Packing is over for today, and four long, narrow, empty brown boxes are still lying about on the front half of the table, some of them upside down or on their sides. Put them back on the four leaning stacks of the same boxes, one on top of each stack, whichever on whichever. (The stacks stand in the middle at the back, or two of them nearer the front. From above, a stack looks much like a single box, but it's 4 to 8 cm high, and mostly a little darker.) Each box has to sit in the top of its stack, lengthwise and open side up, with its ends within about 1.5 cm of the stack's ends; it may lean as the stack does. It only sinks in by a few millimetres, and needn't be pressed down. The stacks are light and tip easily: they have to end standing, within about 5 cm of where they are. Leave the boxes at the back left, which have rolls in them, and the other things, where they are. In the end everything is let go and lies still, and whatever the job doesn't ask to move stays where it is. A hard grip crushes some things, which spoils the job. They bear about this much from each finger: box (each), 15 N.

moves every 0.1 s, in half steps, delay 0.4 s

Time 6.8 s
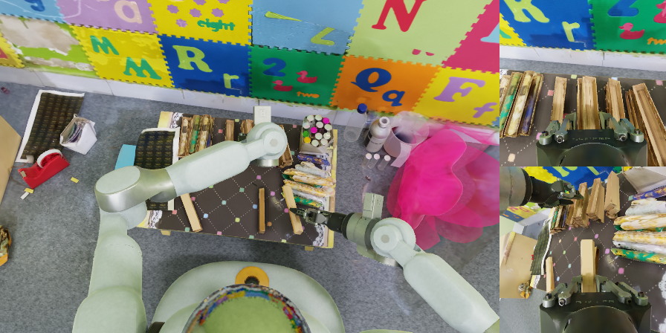C567 R531783338432560541570570512023e631711236 L502794400486587547599513504039e430719323

L515470382494504430500e337506410
R489494511499502510500e501498514 L502480387499500428500
R478490522498502522500e496512520 L506484393503494427500
R458486546496502541500 L501490403508490429500
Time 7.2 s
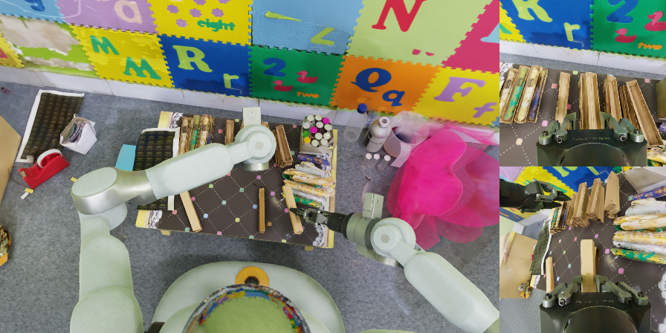C567 R531783338432561541570570512023e631709237 L504784387507589545599490504039e414718316

R437482562491502559500 L502492409510488429500
R434482570490504563500 L498498416508484431500
R438486572490506563500 L497500422508484433500e459512381
R445488561491504553500e443566559 L495504426508482433500e480526395
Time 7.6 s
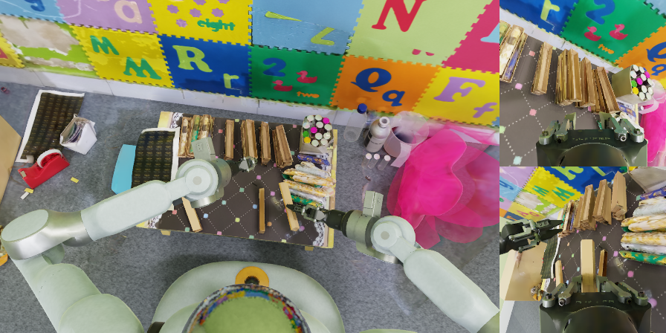C567 R525780342422548540557582511023e628714241 L504778369550570551580440504039e387720292

R457496552492502543500e453544561 L490508431506480433500
R471498537496500526500 L489516441503484445500
R480502522497502514500 L492514453504486455500
R491500511499502506500 L493510470501488470500
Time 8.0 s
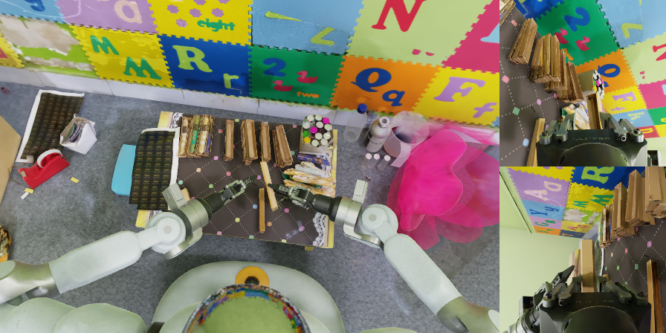C567 R512774355409511540514599504023e618731249 L505773355571530563537407502039e376722268

R494500503e513480527 L494514480498492482500
Re516476525 L495506494499496492500
R500504496 L498508500e505508489
Le503504492
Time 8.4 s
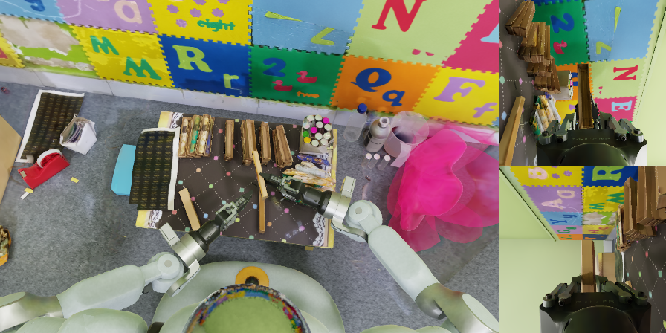C567 R508773361409500541500600502023e613735256 L503774345571503570504400500039e377728257

hold
hold
hold
hold
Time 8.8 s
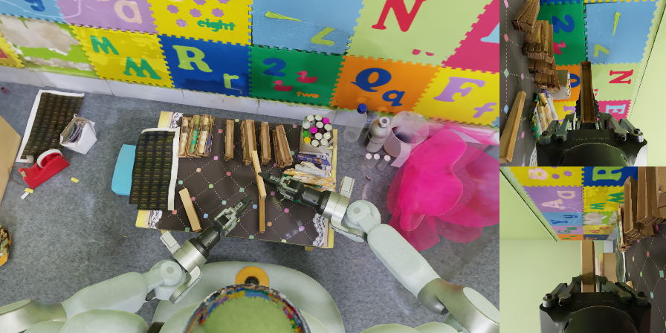C567 R508773361409499541500600502023e614733258 L503774344570500571501400500039e379731254

hold
hold
L513498513
L528496524500498502500
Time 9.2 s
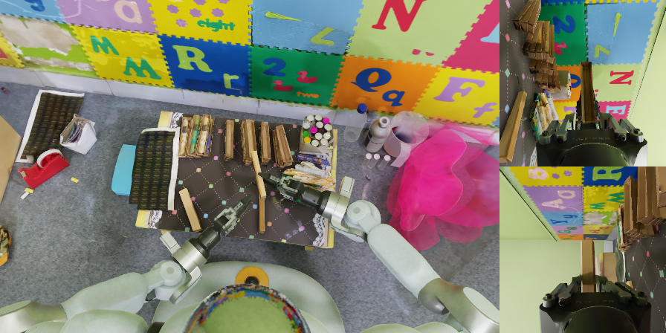C567 R507773361409500541500600502023e614733258 L503774344570501572501400500039e379731254

L533494529500498502495
Re510482521 L530496525500500502495
Re512478525 L520498518500500502494
R498504498 L511500511500500500494
L505502506500502500494
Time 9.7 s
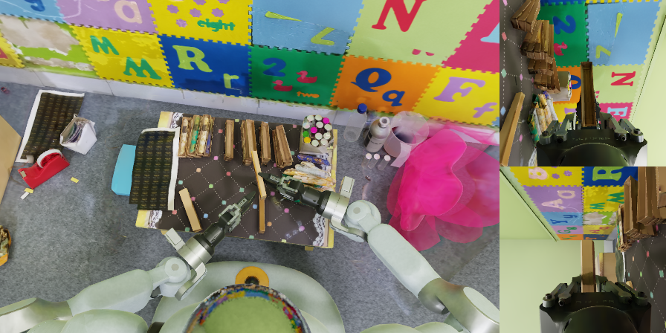C567 R507773361409500541500600502023e614733259 L507774348569501572501400501039e382734256

L500502502500502500494
L500500500500500500494
L500500500500500500494
L500500500500500500494
